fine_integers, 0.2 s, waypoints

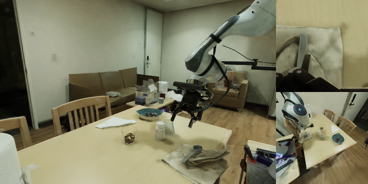R 419 84 149, 12 58 -80, 98 -20 -1, 88. Camera 210 756 469, 53 -81 -24, -83 -55 1
41943,8430,14912,-20594,-16749,-6751,8760

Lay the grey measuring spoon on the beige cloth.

done
